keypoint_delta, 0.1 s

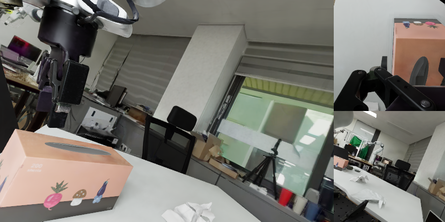R -183 77 277, 14 98 16, -79 1 61, 77. Camera 261, -3 -7 100, 90 -44 0

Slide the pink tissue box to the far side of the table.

R449525484505497510504496509
